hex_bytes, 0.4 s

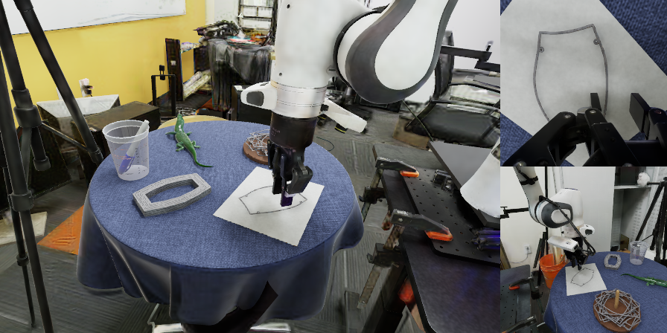R 81 333 455, -1 100 -2, 32 -2 -95, 36. Camera 378, 3 52 86, 100 -6 0

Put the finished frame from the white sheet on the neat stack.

7F78018868007F380BC56
